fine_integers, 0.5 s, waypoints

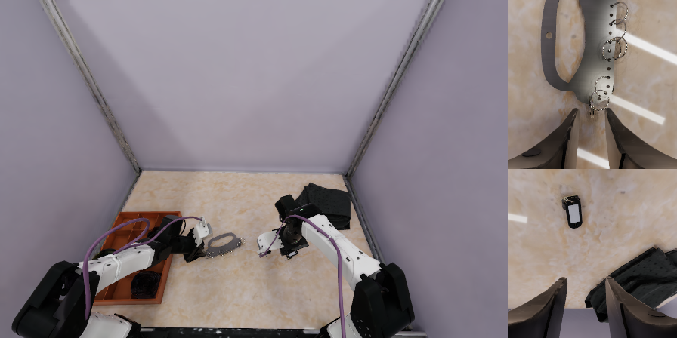R 291 -212 123, 15 5 -99, 93 34 16, 39. L 286 132 45, 32 -68 -65, -90 -44 1, 23. Camera -68 -52 857, 70 -1 -71, 1 -100 2
29117,-21232,12321,17365,24932,2025,3910,28564,13218,4546,21299,-13260,9637,2288

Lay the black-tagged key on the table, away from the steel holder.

29117,-21232,12320,17442,24921,1872,3897,27553,14710,7546,21334,-13251,9683,3018
